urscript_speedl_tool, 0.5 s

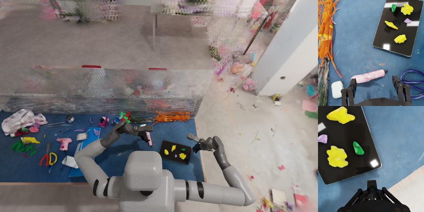R 307 1219 428, -27 94 20, 53 -3 85, 0. L -61 1116 493, 58 80 17, 13 12 -98, 72. Camera 1300, 2 82 57, 100 -2 0

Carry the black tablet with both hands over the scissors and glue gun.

speedl(in_tool([-0.009, -0.015, 0.001, 0.06, -0.09, -0.10]), a=5) # right
rq_move(255) # right
speedl(in_tool([0.044, 0.035, 0.021, -0.19, -0.21, 0.21]), a=5) # left
rq_move(0) # left
